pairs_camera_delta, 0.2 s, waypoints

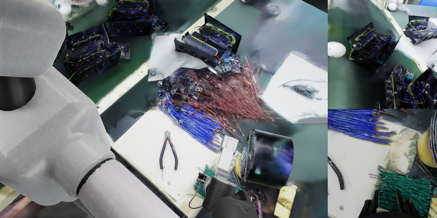R 145 223 931, 6 11 99, 92 38 -10, 33. L -368 -321 1135, 72 5 70, 53 61 -59, 30. Camera 973, 0 -49 -87

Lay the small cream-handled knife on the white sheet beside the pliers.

R: position x=+26 y=+57 z=-36 rotation rx=+1.0 ry=+5.2 rz=+2.2 grip=+1 | L: position x=+0 y=+0 z=+0 grip=+1
